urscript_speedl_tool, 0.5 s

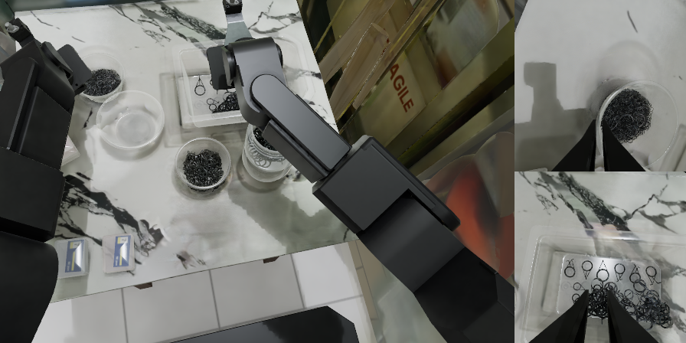R 20 605 427, -13 84 53, 97 -1 25, 19. L -270 671 411, -2 91 41, 78 -24 57, 6. Camera 718, 10 93 35, 99 -10 0

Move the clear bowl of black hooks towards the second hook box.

speedl(in_tool([0.000, 0.000, 0.000, 0.00, 0.00, 0.00]), a=5) # right
rq_move(210) # right
speedl(in_tool([0.021, 0.011, -0.053, 0.00, 0.00, 0.00]), a=5) # left
rq_move(253) # left
